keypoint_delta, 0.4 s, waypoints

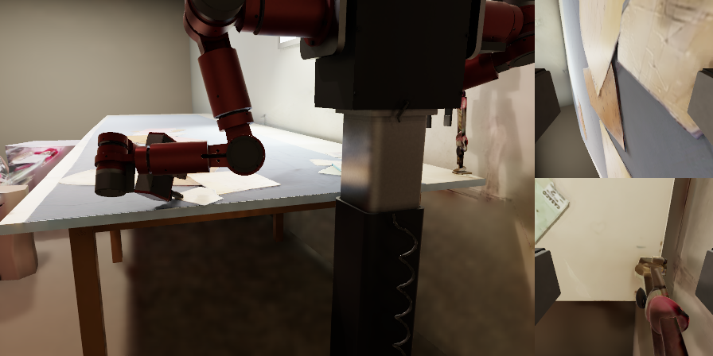R 592 104 1376, 4 100 -1, 93 -3 36, 78. L -233 223 1020, 29 47 84, -16 89 -44, 78. Camera 273, 0 21 98, 100 0 0

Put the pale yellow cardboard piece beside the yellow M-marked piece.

R500500500504500502496500498 L502499478499506497501498503
